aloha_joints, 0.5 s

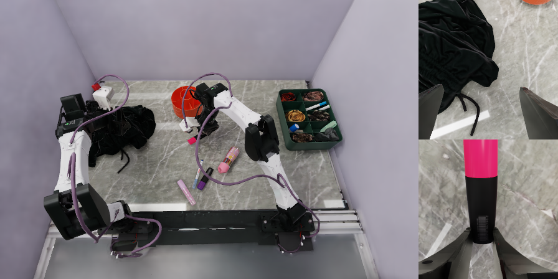R joints 35 141 130 -77 -22 -90, 378 4 67, -20 34 -92, 82 58 3, 24. L joints 18 73 62 -35 33 20, 332 335 217, 73 -33 -60, -32 -94 12, 86. Camera -175 11 956, 50 -2 -86, -1 -100 2
[0.318, 1.268, 1.084, -0.617, 0.584, 0.354, 1.00, 0.610, 2.464, 2.272, -1.349, -0.383, -1.566, 0.28]

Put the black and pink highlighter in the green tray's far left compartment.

[0.318, 1.268, 1.084, -0.617, 0.584, 0.354, 1.00, 0.613, 2.467, 2.308, -1.419, -0.383, -1.563, 0.00]
